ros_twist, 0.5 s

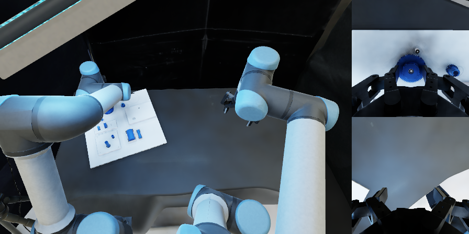R 335 -253 313, 1 1 -100, -66 -75 -1, 85. L 630 336 37, 0 1 -100, 28 -96 -1, 44. Camera -81 5 982, 54 -4 -84, -7 -100 0

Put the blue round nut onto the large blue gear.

right_twist: {linear: {x: 0.000, y: 0.000, z: 0.000}, angular: {x: 0.00, y: 0.00, z: 0.00}}
right_gripper: {position: 0.085}
left_twist: {linear: {x: 0.031, y: -0.103, z: 0.041}, angular: {x: 0.00, y: 0.01, z: -0.01}}
left_gripper: {position: 0.036}
